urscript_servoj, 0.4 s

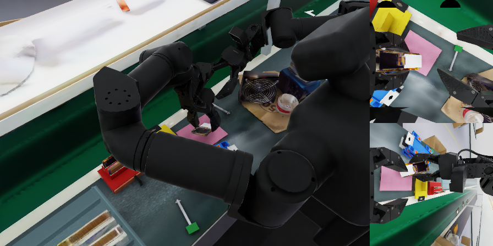R joints -56 -67 69 -111 -50 15 48, 422 -73 153, 1 83 -55, 100 -1 0, 75. L joints 82 149 81 -101 121 71 21, 352 14 98, -5 -20 -98, -89 -44 13, 52. Camera -56 497 862, 47 -44 -77, -69 -73 0
servoj([-0.9854, -1.1632, 1.1972, -1.9367, -0.8782, 0.2704, 0.8423]) # right
rq_move(78) # right
servoj([1.4280, 2.6052, 1.4084, -1.7714, 2.1073, 1.2328, 0.3663]) # left
rq_move(132) # left

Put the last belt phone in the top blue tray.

rq_move(79) # right
servoj([1.6350, 2.0865, 1.5424, -2.2619, 1.2530, 0.8866, -0.4764]) # left
rq_move(163) # left
